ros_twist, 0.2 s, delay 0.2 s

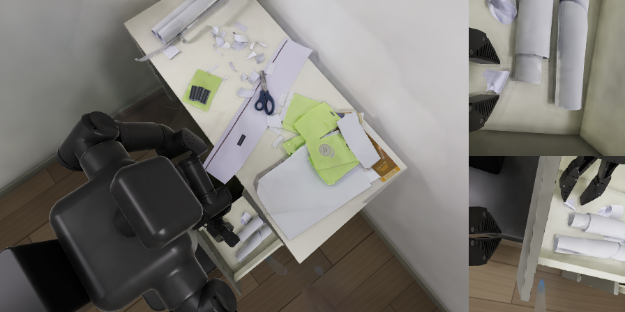R -69 -325 -192, 25 24 -94, 25 -95 -17, 4. L 78 -169 -294, 2 -30 -95, -99 -14 2, 42. Camera 175 -107 997, 12 16 -98, 80 -60 0

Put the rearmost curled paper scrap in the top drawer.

right_twist: {linear: {x: 0.000, y: 0.000, z: 0.000}, angular: {x: 0.00, y: 0.00, z: 0.00}}
right_gripper: {position: 0.003}
left_twist: {linear: {x: 0.001, y: -0.002, z: 0.006}, angular: {x: 0.00, y: 0.00, z: 0.00}}
left_gripper: {position: 0.047}
